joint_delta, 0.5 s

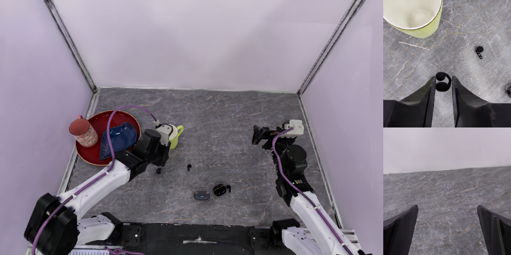R joints 10 53 28 24 8 7, 346 -256 251, 100 6 -2, 6 -99 -13, 84. L joints -31 73 45 -18 -2 -7, 286 133 121, 61 -34 -72, -41 -91 8, 20. Camera -101 24 939, 54 0 -84, 2 -100 1

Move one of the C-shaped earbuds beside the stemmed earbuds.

L355683681416209163494
